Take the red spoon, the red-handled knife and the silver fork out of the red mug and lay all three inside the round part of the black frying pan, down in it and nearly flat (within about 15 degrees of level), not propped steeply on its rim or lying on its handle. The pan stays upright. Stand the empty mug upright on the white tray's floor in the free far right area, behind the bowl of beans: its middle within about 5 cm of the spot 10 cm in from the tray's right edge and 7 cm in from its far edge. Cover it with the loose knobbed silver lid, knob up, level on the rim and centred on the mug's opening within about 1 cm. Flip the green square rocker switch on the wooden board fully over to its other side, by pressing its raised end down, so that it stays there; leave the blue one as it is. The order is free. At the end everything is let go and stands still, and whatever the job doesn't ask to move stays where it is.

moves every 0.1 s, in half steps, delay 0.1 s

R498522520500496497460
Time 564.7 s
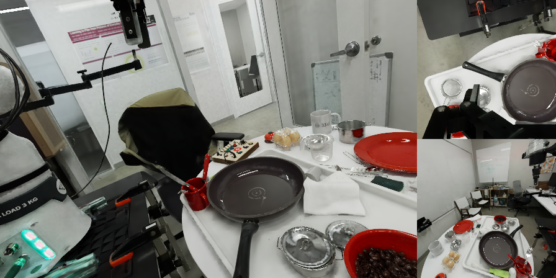C519 R473492337484599502486496599089e365407324

R499546540503490494460
R497566557502486491461
R497556551504488493471
R494556554504488493481
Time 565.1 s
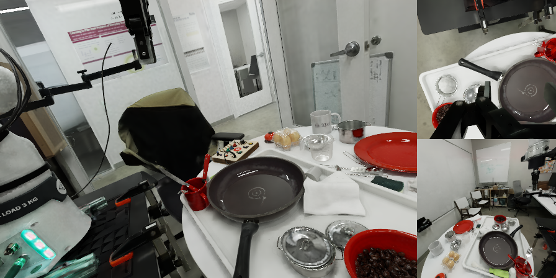C519 R473498341486599501481496598060e365407324

R497558557505488491491
R497566565505486491500
R495554553504488493500
R497556554504488493500
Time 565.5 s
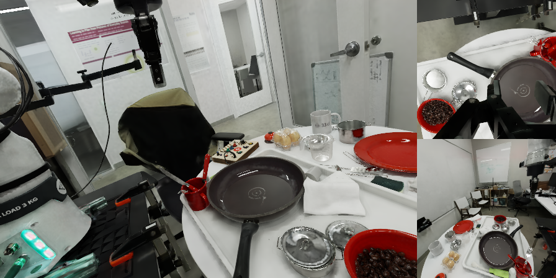C519 R472508350490599502474496596046e366407323

R498560558505486491500
R497568565505484491500
R498556552505488494500
R497558554505488494500
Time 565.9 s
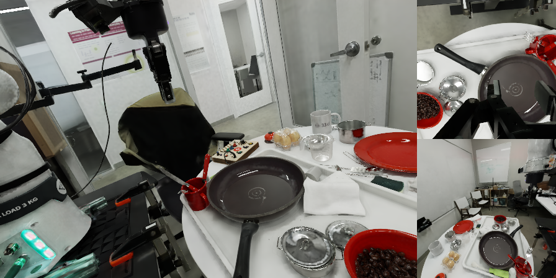C519 R471517358494600502467496594046e369406323

R500560557505486494500
R499568564505484491500
R498556552504486496500
R498560552504486496500
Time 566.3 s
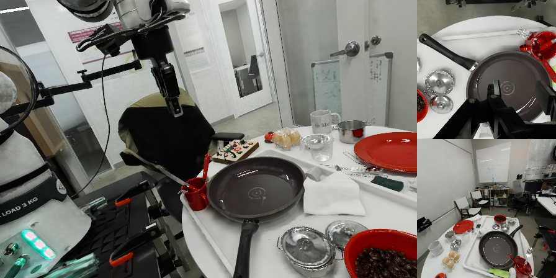C519 R471526365498600504461496592046e374405325

R500562557504486493500
R500570565504484493500
R498558552504486496500
R498562552504486496500
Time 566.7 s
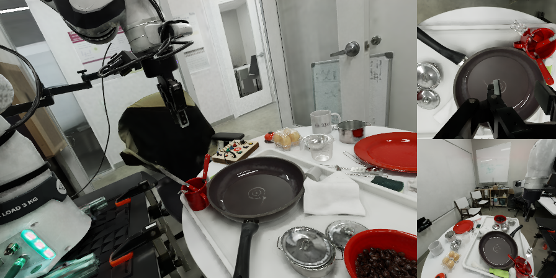C519 R471535373501600505455496589046e382403328

R501564555505486494500
R500572562504484493500
R500560551503486494500
R498564552503486494500
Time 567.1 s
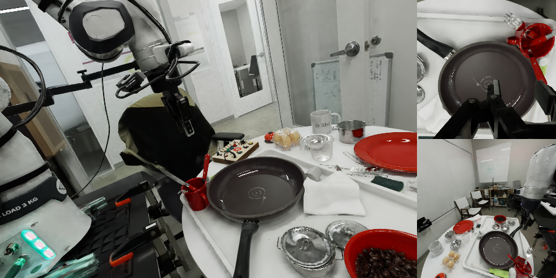C519 R470543381505600507449497586046e391402333

R500566557503486494500
R500574562504484493500
R500562551504486496500
R503566554503486497500
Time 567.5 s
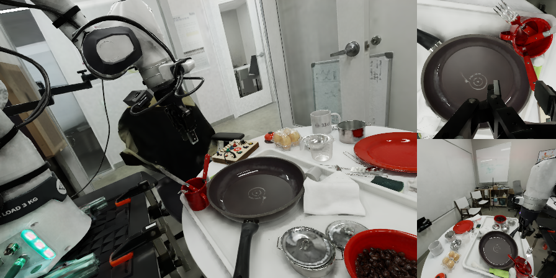C519 R470551387508599508444498583046e400402340

R507568558503486494500
R510570566504484493500
R508564559503486494500
R510562552501488496500
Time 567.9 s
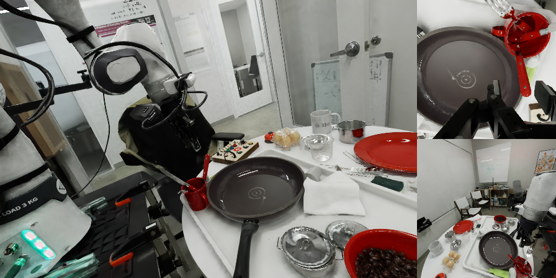C519 R468561395511599511438498578046e411406349

R512554543501490496500
R515548538501492496500
R516540530501492496500
R515534525501494496500
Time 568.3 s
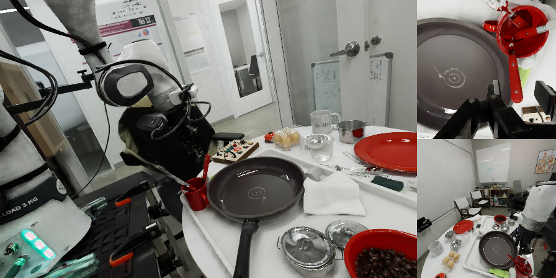C519 R468567400512599512435499576046e418409356

R515528522501494496500
R514524521500494497500
R512522519500494497500
R514520518501494496500
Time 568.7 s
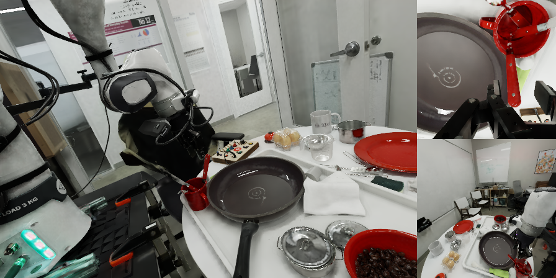C519 R468571403512598512434499575046e422412360

R515518516501494496500
R513514512500494497500
R513510509
R513506509
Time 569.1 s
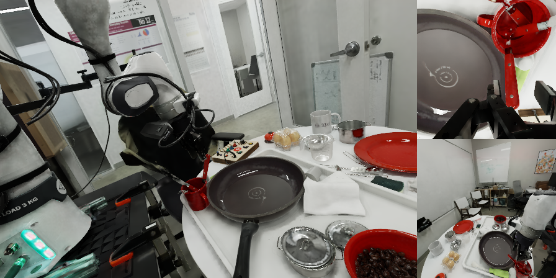C519 R468573404513598513433499574046e424414362

R513502506
R512502505
R512502505
R510502504
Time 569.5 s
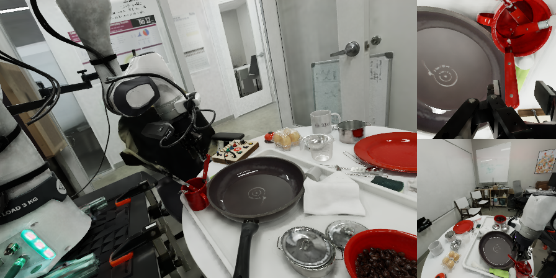C519 R469573404513598513432500574046e425414363

R507502504
R503502503
hold
hold
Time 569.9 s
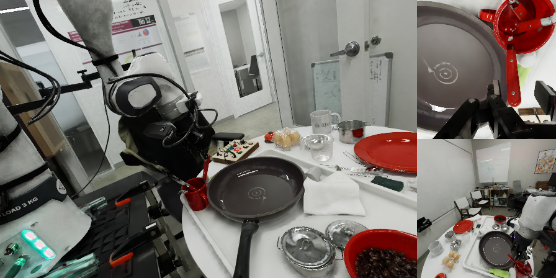C519 R470573405514598513432500573046e425415364

hold
hold
R504528504
R510556509
R512576514500502500500
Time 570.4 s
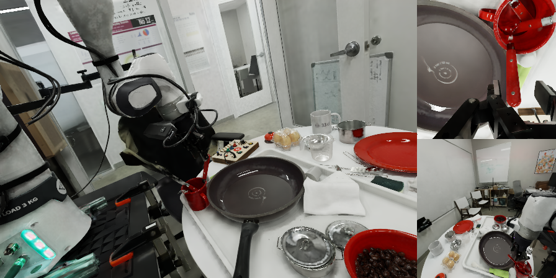C519 R470575405514598513431500573046e427417365

R510576512
R509566511
R508542510
R506522508
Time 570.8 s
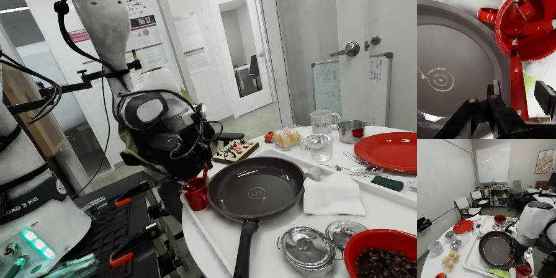C519 R471584406514598512431501573046e433423370

R505506507501502501460
R503498506501502501460
R503496503501502501460
R500498500501504501468
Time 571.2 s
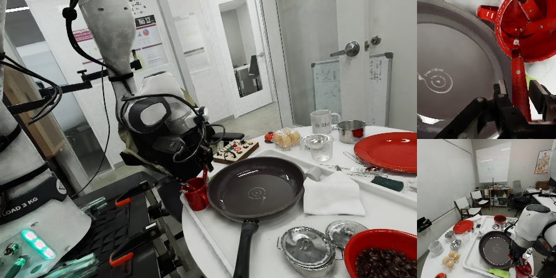C519 R472586407514598513431501573028e435425372

R500498500501504501477
R499498499501504501483
R499498499501502501483
R497498500501502501483
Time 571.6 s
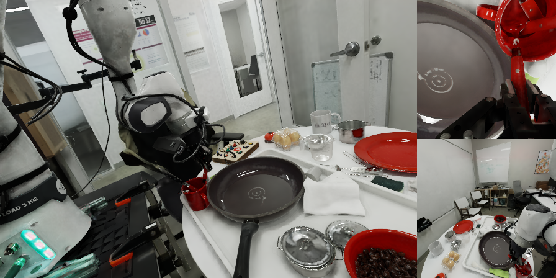C519 R472586407514598513432500573017e435425372

hold
hold
R496498502
hold
